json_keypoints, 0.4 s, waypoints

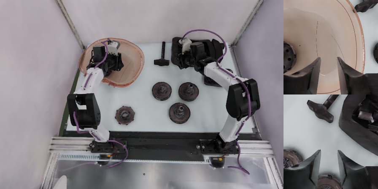R 479 -115 155, 70 41 -58, 50 -86 0, 34. L 453 251 185, 72 -40 -57, -42 -90 10, 32. Camera -156 64 950, 46 6 -88, 2 -100 -6
{"right": {"points": [395.1, -164.2, 224.6, 465.9, -91.8, 154.7, 492.9, -138.4, 154.7]}, "left": {"points": [366.2, 299.1, 253.4, 441.9, 227.9, 188.1, 463.7, 275.0, 182.8]}}

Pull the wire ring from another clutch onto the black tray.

{"right": {"points": [321.6, -134.0, 212.4, 373.6, -47.9, 141.6, 410.4, -87.3, 141.3]}, "left": {"points": [346.5, 229.0, 217.1, 385.6, 121.4, 171.5, 430.6, 154.7, 166.3]}}
